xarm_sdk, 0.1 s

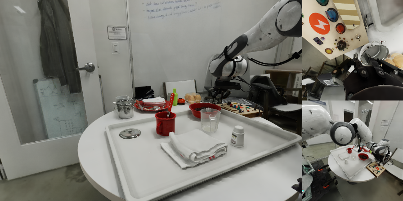R 770 -345 32, 25 -10 -96, 63 77 9, 29. Camera 127 481 319, 85 -45 -26, -47 -88 -3
arm.set_servo_cartesian([770.3, -345.3, 32.5, 174.9, 14.8, 139.7])
arm.set_gripper_position(291)

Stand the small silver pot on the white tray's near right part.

arm.set_servo_cartesian([770.4, -345.0, 32.5, 175.1, 14.9, 139.8])
arm.set_gripper_position(263)
